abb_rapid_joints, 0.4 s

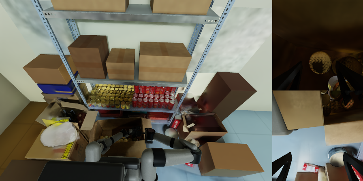R joints -54 74 -75 -142 -8 58 -57, 300 -183 -10, 1 -1 -100, 100 0 1, 89. L joints -18 8 -51 -64 1 17 -26, 448 -94 -247, 24 -64 -73, -94 -34 0, 58. Camera -108 -69 1038, 70 1 -72, 4 -100 2
T_ROB_R: MoveAbsJ [-54.1,73.9,-75.5,-142.3,-7.6,58.3,-57.1], vmax, fine, tool0;
T_ROB_R: g_MoveTo 89.2;
T_ROB_L: MoveAbsJ [-17.7,8.4,-50.8,-64.1,0.6,16.6,-26.2], vmax, fine, tool0;
T_ROB_L: g_MoveTo 57.9;

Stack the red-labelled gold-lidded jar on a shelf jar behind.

T_ROB_L: MoveAbsJ [-17.1,6.7,-50.0,-61.4,-0.9,14.7,-26.9], vmax, fine, tool0;
T_ROB_L: g_MoveTo 58.2;
